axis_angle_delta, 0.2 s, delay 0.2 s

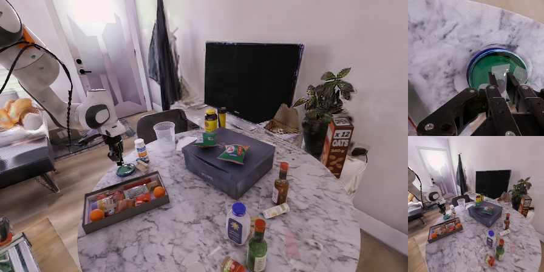R 465 399 59, 0 0 -100, 72 69 0, 18. Camera 150 -427 588, 66 59 -47, 64 -76 -6

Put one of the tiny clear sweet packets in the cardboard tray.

position: -6.6 -8.0 7.7; rotation: -0.01 -0.02 1.00 11.9; gripper: 0.0
